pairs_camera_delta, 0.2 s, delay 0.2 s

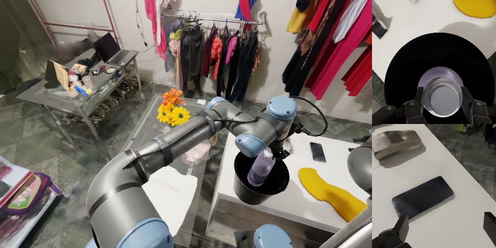R 942 121 1030, -51 9 86, 71 -51 48, 88. L 349 119 750, 26 54 80, 51 63 -59, 46. Camera 1035, 0 -68 -73

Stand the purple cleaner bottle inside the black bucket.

R: position x=+0 y=+0 z=+0 rotation rx=-0.1 ry=+0.0 rz=+0.0 | L: position x=+1 y=+47 z=+49 rotation rx=+0.3 ry=+0.3 rz=-0.3 grip=-41
